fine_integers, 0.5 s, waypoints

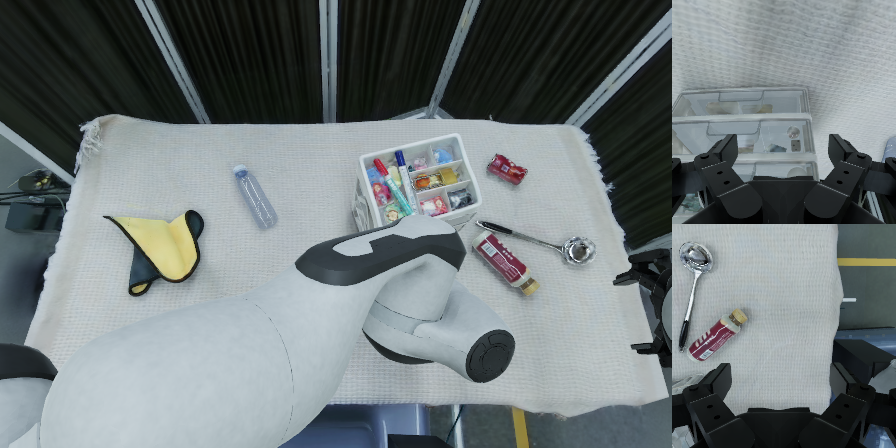R 332 -448 319, -2 -2 -100, -100 -1 2, 85. L 442 -150 144, 55 15 -82, -26 97 0, 80. Camera 246 -18 852, 37 1 -93, 3 -100 1
33196,-44754,31940,22163,-21833,-19,8488,44158,-15038,14441,-3340,25196,1034,7977

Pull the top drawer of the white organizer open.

33304,-44788,31949,22176,-21842,37,8487,47927,-13871,13898,-3339,25144,1048,8000
